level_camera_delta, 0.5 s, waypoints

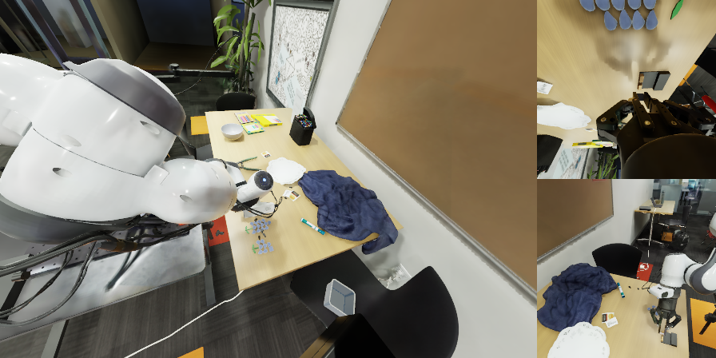R -39 698 507, -19 89 42, -94 -4 -33, 21. Camera 754, 7 73 68, 99 -10 0

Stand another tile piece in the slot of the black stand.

R501508484530498506479
